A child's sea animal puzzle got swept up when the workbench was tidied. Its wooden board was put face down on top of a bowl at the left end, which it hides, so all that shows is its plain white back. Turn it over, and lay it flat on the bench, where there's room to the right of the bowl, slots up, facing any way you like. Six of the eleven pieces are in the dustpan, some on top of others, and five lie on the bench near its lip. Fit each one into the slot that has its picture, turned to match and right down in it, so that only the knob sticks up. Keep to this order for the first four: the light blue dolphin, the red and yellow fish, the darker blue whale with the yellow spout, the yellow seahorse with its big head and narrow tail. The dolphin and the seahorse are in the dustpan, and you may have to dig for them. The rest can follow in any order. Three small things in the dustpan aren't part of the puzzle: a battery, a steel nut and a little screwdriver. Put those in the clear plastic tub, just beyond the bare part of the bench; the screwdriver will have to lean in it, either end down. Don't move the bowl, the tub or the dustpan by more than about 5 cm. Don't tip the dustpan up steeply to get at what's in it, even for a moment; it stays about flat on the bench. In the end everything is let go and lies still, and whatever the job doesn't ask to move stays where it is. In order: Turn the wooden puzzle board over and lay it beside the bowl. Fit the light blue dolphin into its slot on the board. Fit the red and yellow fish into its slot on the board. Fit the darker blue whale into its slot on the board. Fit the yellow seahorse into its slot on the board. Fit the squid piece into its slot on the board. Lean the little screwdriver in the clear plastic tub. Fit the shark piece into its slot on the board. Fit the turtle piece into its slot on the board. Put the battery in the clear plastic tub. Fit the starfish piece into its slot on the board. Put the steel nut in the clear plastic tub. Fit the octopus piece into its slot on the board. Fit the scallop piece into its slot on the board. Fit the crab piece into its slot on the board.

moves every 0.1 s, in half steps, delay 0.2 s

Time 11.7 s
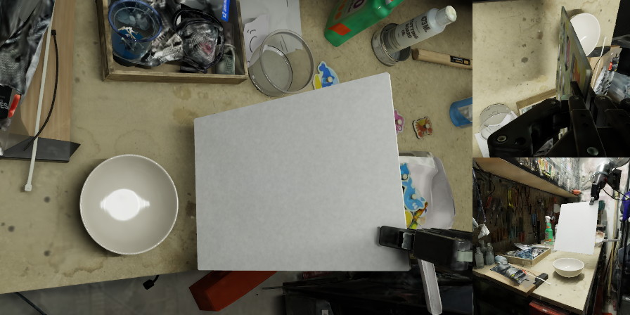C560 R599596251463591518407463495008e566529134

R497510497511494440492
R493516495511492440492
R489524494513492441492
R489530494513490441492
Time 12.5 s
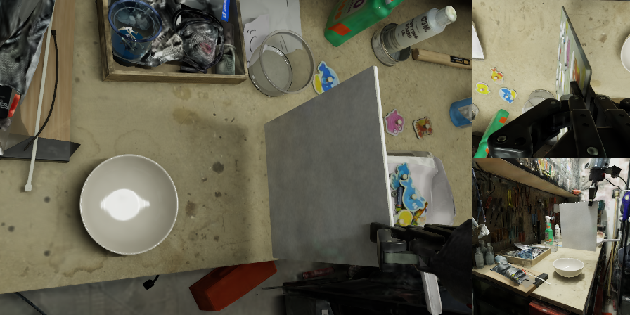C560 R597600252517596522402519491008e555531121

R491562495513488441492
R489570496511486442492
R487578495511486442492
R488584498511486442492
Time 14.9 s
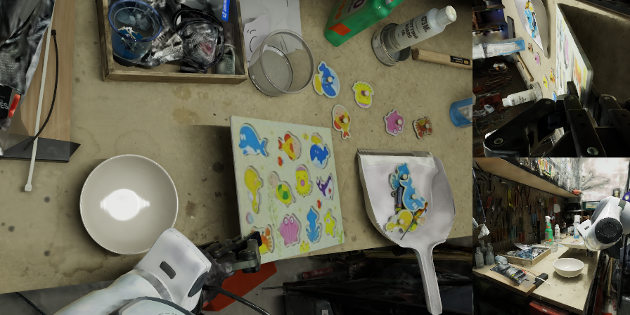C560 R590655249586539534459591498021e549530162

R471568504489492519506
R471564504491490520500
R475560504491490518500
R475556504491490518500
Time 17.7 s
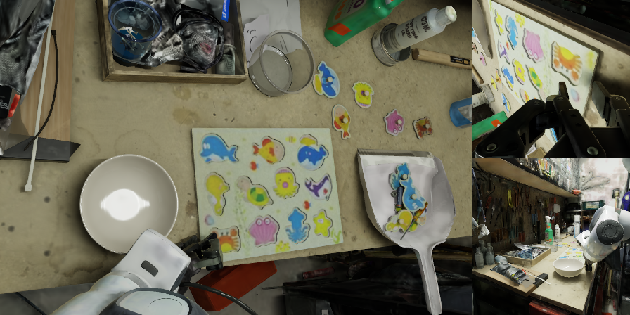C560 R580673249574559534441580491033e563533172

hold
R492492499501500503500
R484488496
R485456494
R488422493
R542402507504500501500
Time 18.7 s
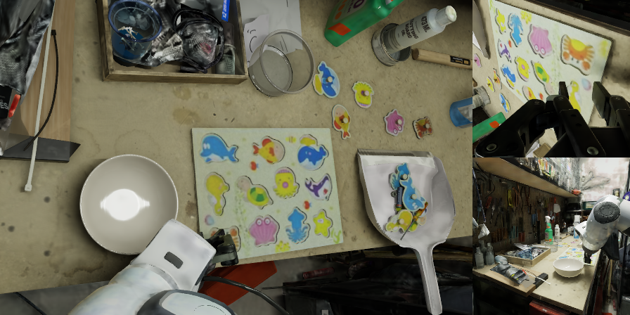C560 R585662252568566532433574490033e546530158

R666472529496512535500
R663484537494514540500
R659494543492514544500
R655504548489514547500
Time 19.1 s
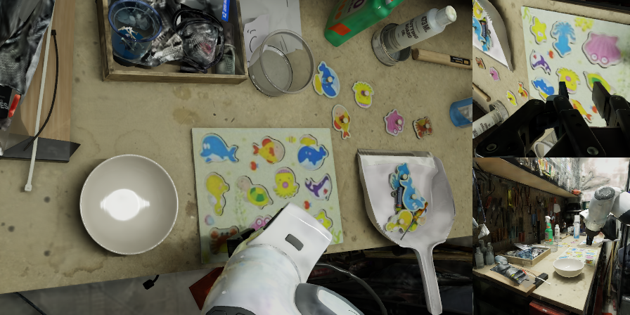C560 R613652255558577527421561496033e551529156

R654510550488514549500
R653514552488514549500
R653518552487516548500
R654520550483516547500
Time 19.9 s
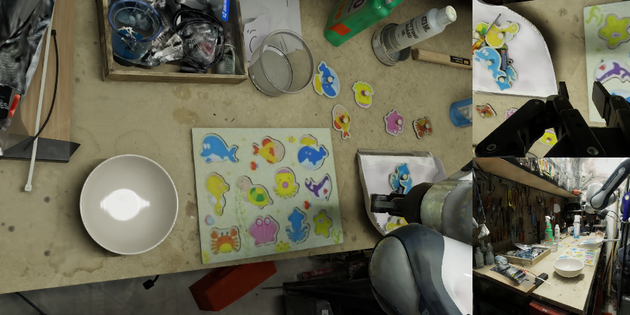C560 R657647266526596511404525508033e583536168

R660524559485516541500
R636530554486512533500
R619530552490510528500
R593536543492508521500
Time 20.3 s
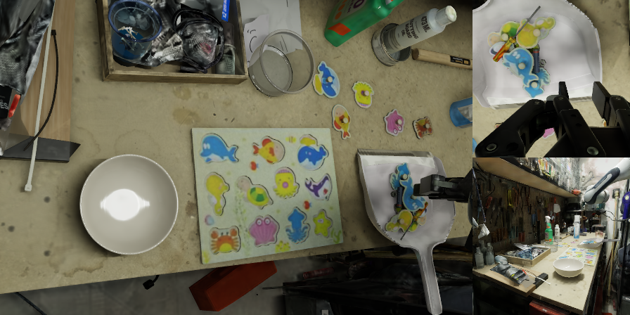C560 R679647271510599503401509515033e601549177

R572540531494506517500
R544536518495504513500
R527526508497504509500
R515518499495502507500
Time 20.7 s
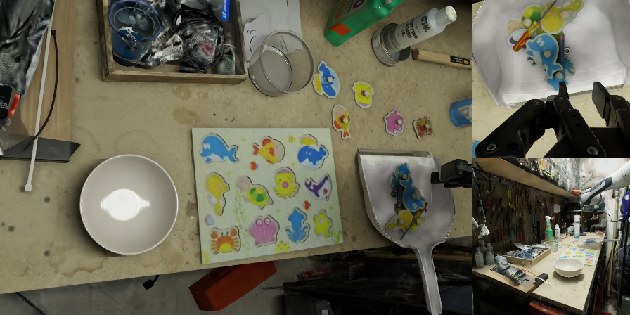C560 R690650277503600501401503517033e611563184

R509512493496502505500
R507510488496502505500
R506512485494504504500
R507514488496502505500
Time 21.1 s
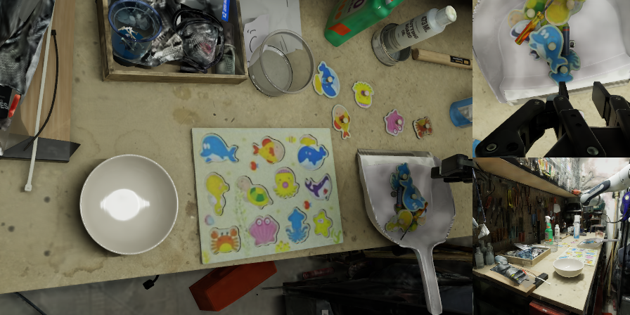C560 R691651279502600502401502517033e613567186

R505512491
R503508497
hold
hold
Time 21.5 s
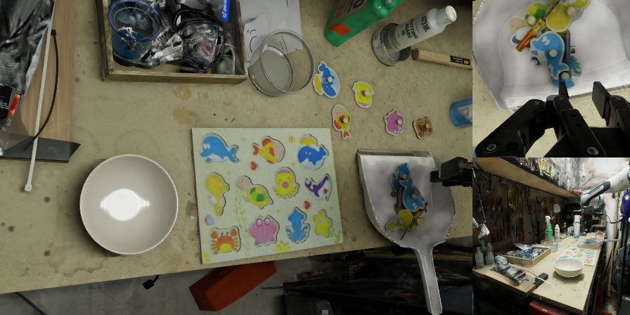C560 R692653277500600500402500518033e614569187

R498496499
R498496499
R496498499
R496498499
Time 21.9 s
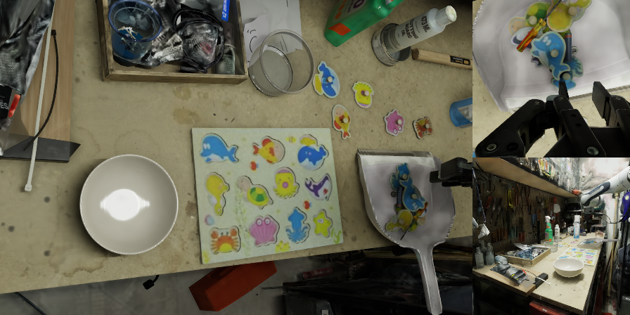C560 R692653277500600500402500517033e614569187

R496498499
R496498499
R496498499
R496498499
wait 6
R501510492498474495500
R504522484497446490500
R507528481497424486494
R514532480496412482494
R514528480494406481495
R513526481492404480500
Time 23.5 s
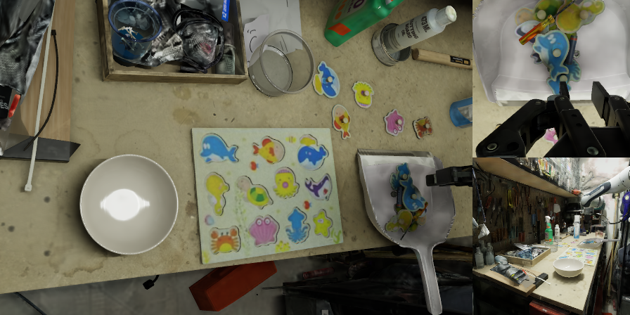C560 R692656276503600500401503486026e614568185

R510522484490404479500
R511520487489404479500
R511520487486404480500
R511520487486404480500
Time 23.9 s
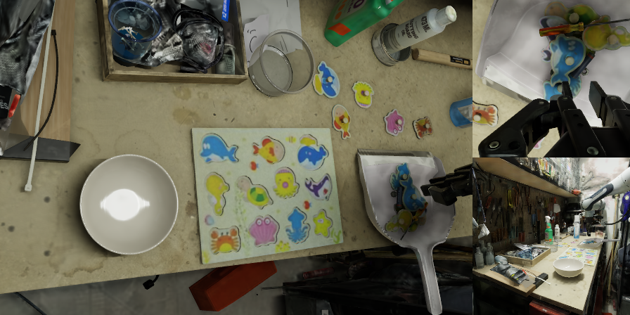C560 R693660273511599499420508441026e614565182

R511522487483404481500
R513524488483404481500
R513528488485418482500
R514532490488430485500e498492493
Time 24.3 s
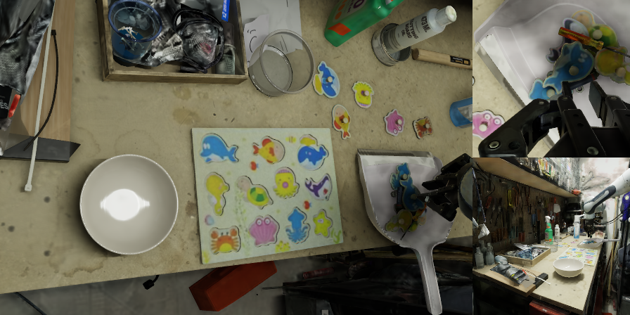C560 R694664271519598497458505409026e615564180

R513530494493456489500e499498497
R513524498497474490500
R516518502499486491500
R515516506501492492500
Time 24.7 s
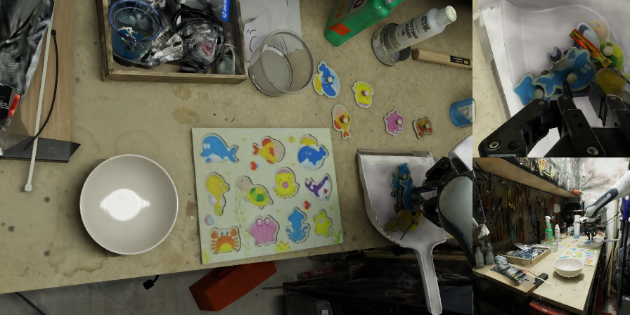C560 R695669269522597497483501401026e615564179

R517516511501494492500
R519518513503496492500
R520520516503496492500
R519520518503496492500
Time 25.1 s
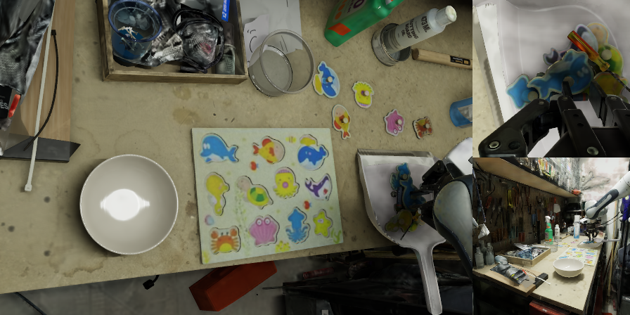C560 R695670268523597497485500401026e615564179

R519520518503496492500
R518518520503496492500
R517516519503496492500
R517516519502496494500
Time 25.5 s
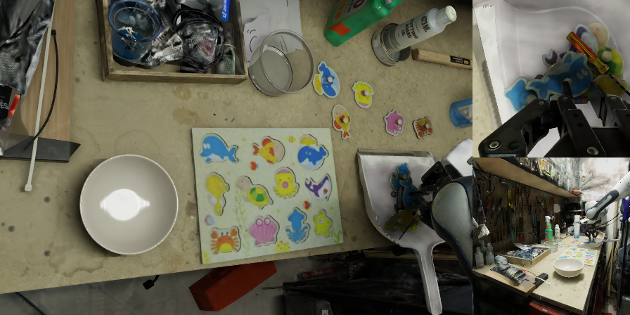C560 R696671268523597497485500401026e615564179

R517516519502496494500
R517516519502496494500
R515516518502498494500
R512514515
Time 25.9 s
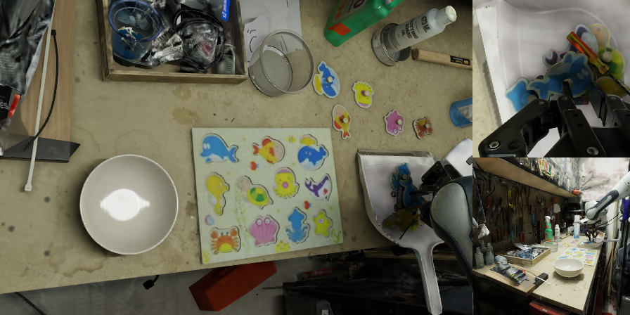C560 R696671268524597498487501401026e616565180

R507512509
R506502507
R506494502
R503494499
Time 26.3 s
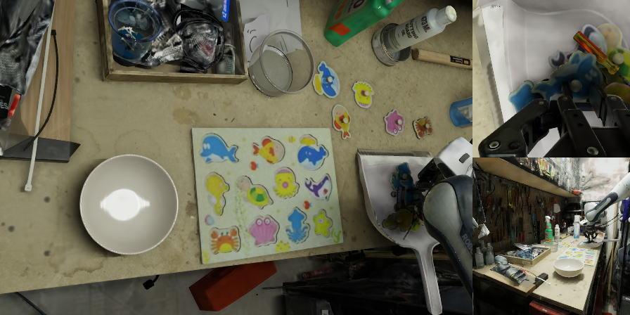C560 R697674270526597498488501401026e616566181

R501494498
R498494499
R496494499
R496494499
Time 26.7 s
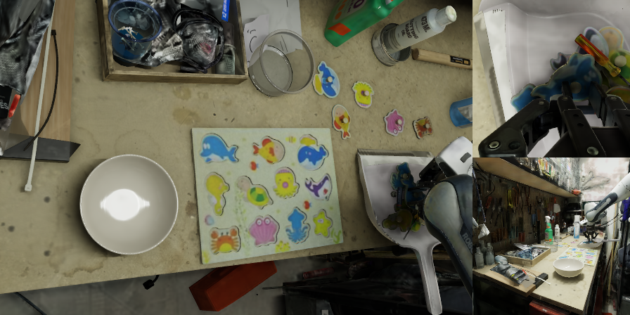C560 R698674270526597499487502401026e616567181

R496494499
R497494497
R497496497
R497496497
R497496497
R497496497
R497496497
R497498497
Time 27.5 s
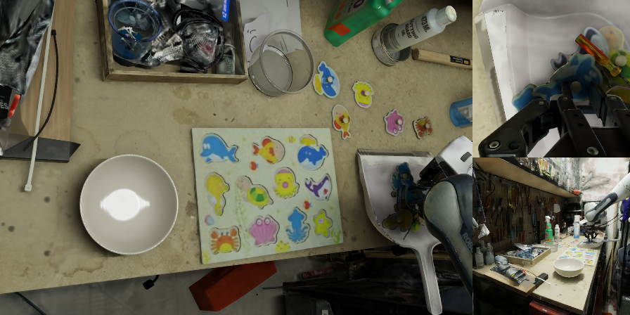C560 R698673270526597499487502401026e616567181

R495500496
R495500496
R495502496
R499504497498494506500
R503506499498490512500
R506506502496486516500
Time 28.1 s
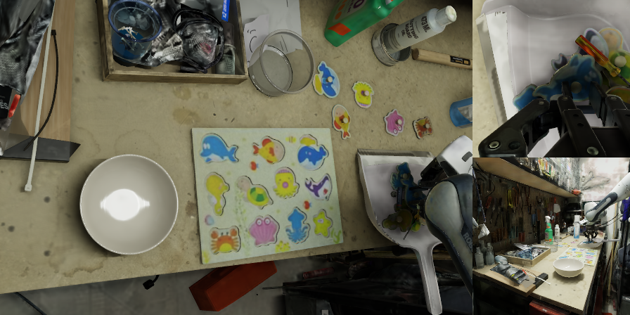C560 R698673270526596498487502401026e616567181

R512508507499482519500
R512510513502486518500
R512514515505490515500
R509516516506494513500
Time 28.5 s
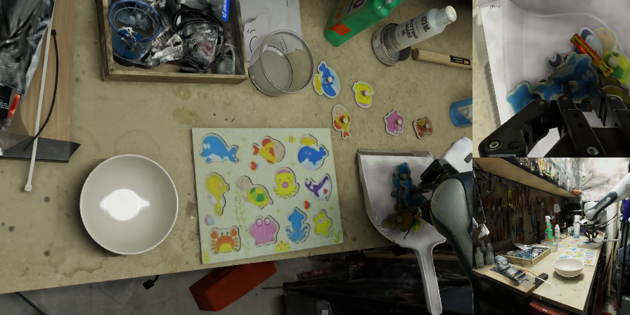C560 R698672269523597496493498400026e617567181

R505514517505496510500
R505512517505496510500
R505512515505496510500
R506510513505498508500
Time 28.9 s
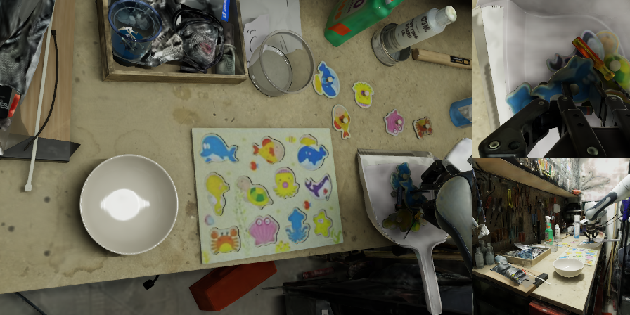C560 R698673269521598496494498400026e618569181

R507508509504498506500
R505504504
R500504500
R498504499
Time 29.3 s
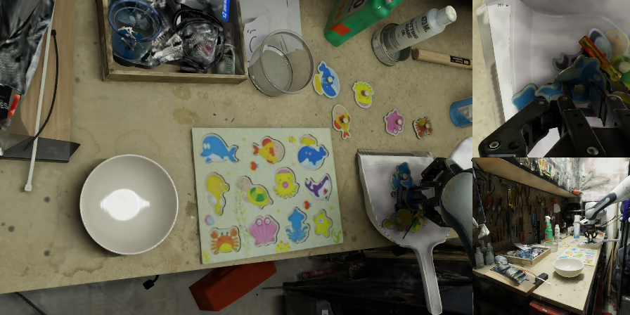C560 R700674271517598499495500400026e619571181

R496502499
R496502499
R496502499
R496502499
R496502499
R496502499
R496502499
R496502499
R496502499
R496502499
R496502499
R496502499
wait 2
R499502497498500499474
R499502497498500499474
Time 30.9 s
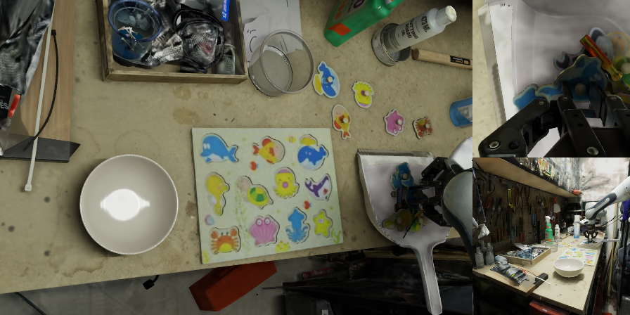C560 R699674271517599499495500400025e620572181

R499502497498500499477
R501502496499502497486
R501502496499502497489
R501502496499502497489
